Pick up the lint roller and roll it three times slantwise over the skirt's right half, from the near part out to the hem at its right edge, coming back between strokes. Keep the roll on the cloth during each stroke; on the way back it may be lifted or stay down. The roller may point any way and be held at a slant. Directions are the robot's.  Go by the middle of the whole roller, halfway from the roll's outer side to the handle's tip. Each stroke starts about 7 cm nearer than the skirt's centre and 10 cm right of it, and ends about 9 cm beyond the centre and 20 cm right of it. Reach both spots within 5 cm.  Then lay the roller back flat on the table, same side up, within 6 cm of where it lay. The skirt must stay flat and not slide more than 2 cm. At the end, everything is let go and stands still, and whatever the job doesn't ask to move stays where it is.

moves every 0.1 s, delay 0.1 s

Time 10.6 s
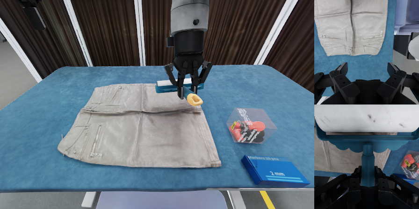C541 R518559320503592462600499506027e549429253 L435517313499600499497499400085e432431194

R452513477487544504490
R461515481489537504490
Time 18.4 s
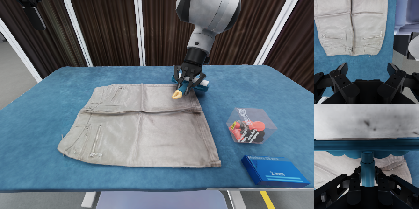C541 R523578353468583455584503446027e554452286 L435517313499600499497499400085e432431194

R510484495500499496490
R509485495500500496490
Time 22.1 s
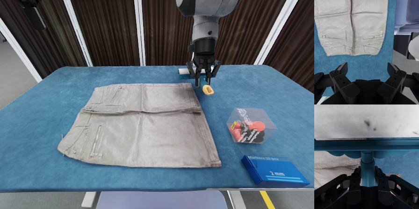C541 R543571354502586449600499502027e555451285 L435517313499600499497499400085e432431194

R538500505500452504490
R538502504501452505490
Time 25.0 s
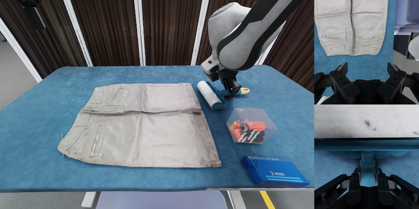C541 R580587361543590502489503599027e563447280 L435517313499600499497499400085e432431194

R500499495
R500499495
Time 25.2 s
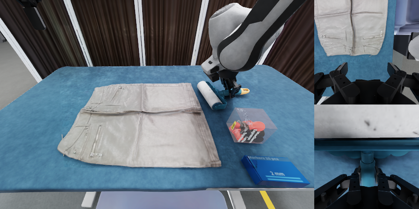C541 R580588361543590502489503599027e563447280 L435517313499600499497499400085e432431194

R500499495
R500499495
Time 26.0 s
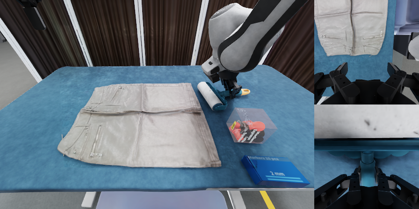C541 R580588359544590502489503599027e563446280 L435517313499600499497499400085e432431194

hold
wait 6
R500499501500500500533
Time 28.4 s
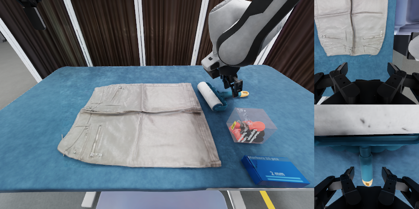C541 R579582360544590501491503599060e562443277 L435517313499600499497499400085e432431194

R485433494
R488448491
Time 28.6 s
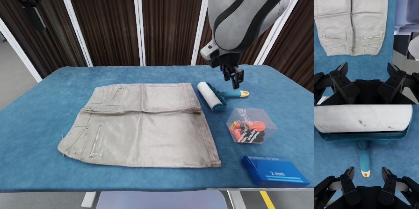C541 R577571362544590501491503600060e561439272 L435517313499600499497499400085e432431194

R492463490
R496482490
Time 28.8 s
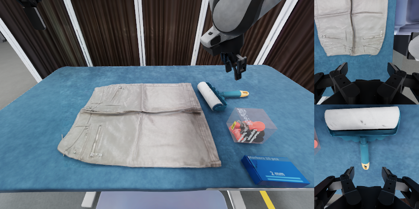C541 R575562362544590502490503599060e560436266 L435517313499600499497499400085e432431194

R498496491
R500503492
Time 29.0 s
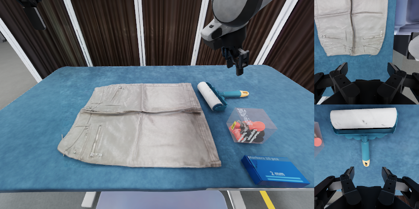C541 R574558361544590502490502599060e559434264 L435517313499600499497499400085e432431194

R500505493
R500504495
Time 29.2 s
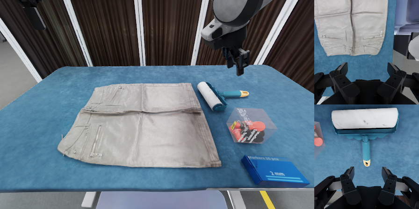C541 R574559361544590502490503599060e559434264 L435517313499600499497499400085e432431194

R500503496
R500502497
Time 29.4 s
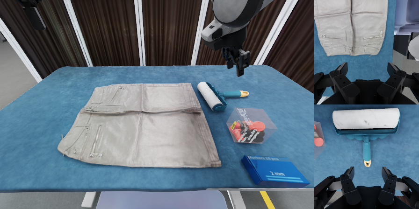C541 R574559360544590501490503599060e559434264 L435517313499600499497499400085e432431194

R500501498
hold
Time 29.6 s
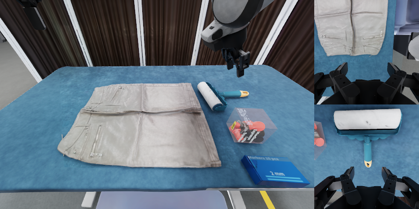C541 R574559359544590501489504599060e559434264 L435517313499600499497499400085e432431194

hold
hold
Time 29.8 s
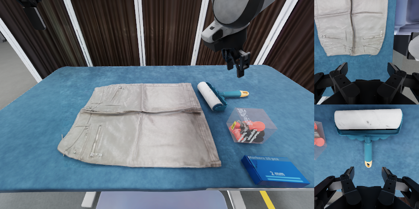C541 R574560359544590501489504599060e559434264 L435517313499600499497499400085e432431194

hold
hold
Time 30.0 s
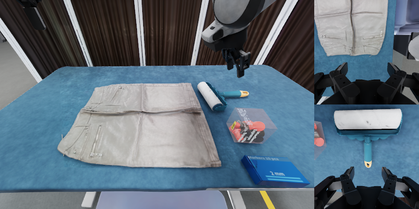C541 R574560359544590501489504599060e559434263 L435517313499600499497499400085e432431194

hold
hold
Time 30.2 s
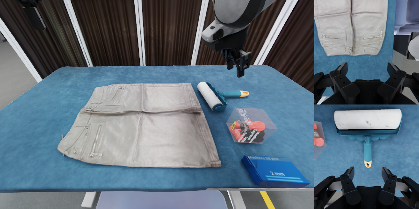C541 R574559359544590502489504599060e559434263 L435517313499600499497499400085e432431194

hold
hold
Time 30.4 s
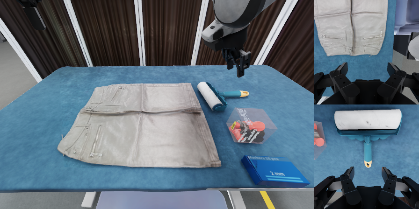C541 R574559359544590502489504599060e559434263 L435517313499600499497499400085e432431194

hold
hold
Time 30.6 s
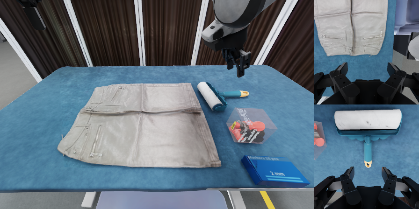C541 R574559359544590502489504599060e559434263 L435517313499600499497499400085e432431194

hold
hold
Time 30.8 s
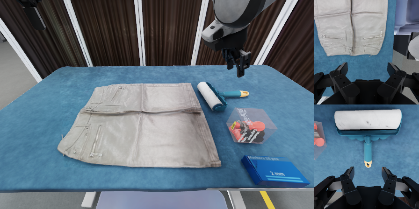C541 R574559359544590502489504599060e559434263 L435517313499600499497499400085e432431194

hold
hold
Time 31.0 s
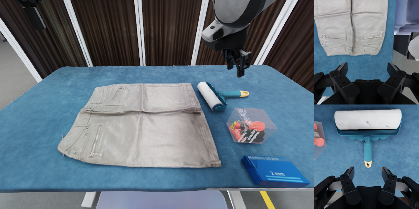C541 R574559359544590502489504599060e559434263 L435517313499600499497499400085e432431194

hold
hold
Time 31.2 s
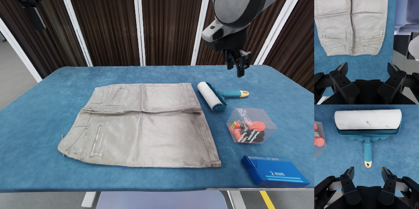C541 R574559359544590502489504599060e559434263 L435517313499600499497499400085e432431194

done
